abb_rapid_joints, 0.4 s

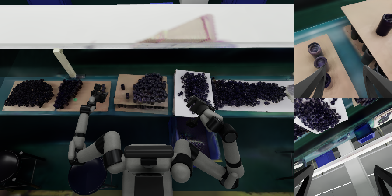R joints 42 70 126 -141 28 -38 -90, 275 -266 422, 79 -3 -61, 34 85 40, 89. L joints 10 56 16 -118 41 34 -25, 529 323 109, 77 -38 -51, -44 -90 0, 53. Camera -117 17 1197, 48 -2 -88, -2 -100 1
T_ROB_R: MoveAbsJ [42.4,69.5,125.9,-140.7,28.2,-38.4,-89.7], vmax, fine, tool0;
T_ROB_R: g_MoveTo 89.3;
T_ROB_L: MoveAbsJ [10.2,55.7,16.2,-117.8,41.5,34.0,-25.4], vmax, fine, tool0;
T_ROB_L: g_MoveTo 53.1;

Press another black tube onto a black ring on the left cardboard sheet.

T_ROB_R: MoveAbsJ [42.2,70.0,126.0,-140.6,28.5,-38.1,-90.0], vmax, fine, tool0;
T_ROB_R: g_MoveTo 89.2;
T_ROB_L: MoveAbsJ [7.5,55.8,10.0,-131.2,43.2,41.3,-21.6], vmax, fine, tool0;
T_ROB_L: g_MoveTo 55.2;
